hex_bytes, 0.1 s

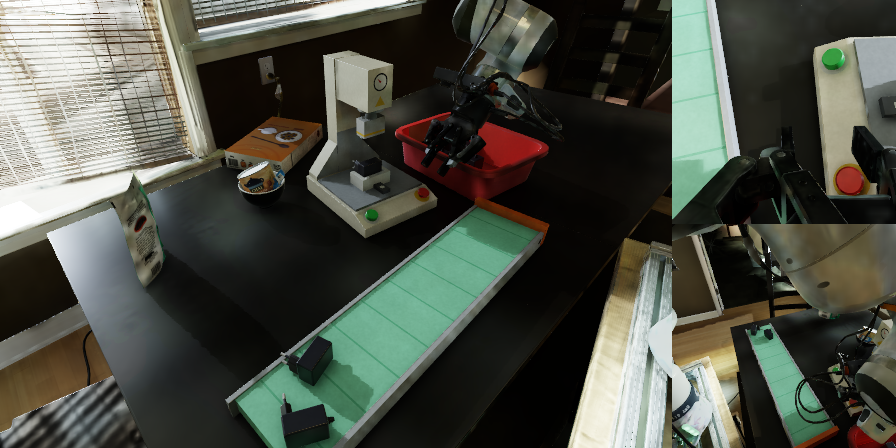R 196 399 747, -57 74 -36, -53 2 85, 47. Camera 535, -3 59 81, 100 4 0

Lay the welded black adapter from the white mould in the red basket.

7FB94B80F7FB83580A4B7
